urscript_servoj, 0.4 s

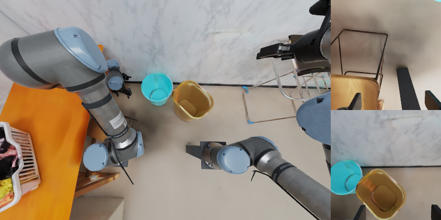R joints -73 -53 -113 -76 82 16, 371 -367 1166, 49 1 -87, -1 -100 -2, 87. L joints -71 -127 -122 -39 100 26, 424 353 609, -33 6 -94, -15 -99 -1, 88. Camera 67 1 1514, 27 0 -96, 2 -100 0
servoj([-1.2699, -0.9173, -1.9656, -1.3317, 1.4351, 0.2785]) # right
rq_move(1) # right
servoj([-1.2427, -2.2082, -2.1212, -0.6857, 1.7415, 0.4460]) # left
rq_move(0) # left

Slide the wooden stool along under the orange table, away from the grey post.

servoj([-1.3636, -2.5341, -2.1696, -0.4816, 1.8726, 0.3792]) # left
